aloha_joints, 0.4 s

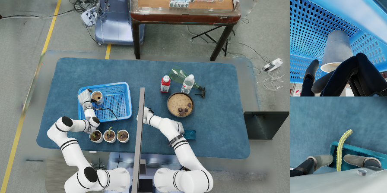R joints 98 -117 25 -35 86 104 -55, 280 -184 45, -14 18 -97, 15 -97 -20, 20, tips -5 100 115, -19 114 146, -21 81 87, -36 80 73, -52 81 66. L joints -59 -82 -4 -82 -6 63 16, 507 333 90, 40 -47 -78, 77 64 0, 86, tips 5 73 140, 15 149 147, 23 71 93, 31 80 72, 46 87 62. Camera 16 -29 1314, 38 2 -93, 1 -100 -2
[-1.027, -1.424, -0.073, -1.440, -0.102, 1.097, 0.286, 0.91, 0.005, 0.073, 0.140, 0.015, 0.149, 0.147, 0.023, 0.071, 0.093, 0.031, 0.080, 0.072, 0.046, 0.087, 0.062, 1.707, -2.049, 0.434, -0.619, 1.494, 1.809, -0.952, 0.22, -0.005, 0.100, 0.115, -0.019, 0.114, 0.146, -0.021, 0.081, 0.087, -0.036, 0.080, 0.073, -0.052, 0.081, 0.066]

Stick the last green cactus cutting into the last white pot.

[-1.026, -1.424, -0.072, -1.440, -0.101, 1.096, 0.286, 0.53, 0.005, 0.079, 0.137, 0.016, 0.140, 0.148, 0.023, 0.071, 0.093, 0.031, 0.080, 0.072, 0.046, 0.087, 0.062, 1.707, -2.051, 0.434, -0.618, 1.494, 1.808, -0.953, 0.02, -0.004, 0.102, 0.109, -0.018, 0.107, 0.142, -0.021, 0.081, 0.087, -0.036, 0.080, 0.073, -0.052, 0.081, 0.066]
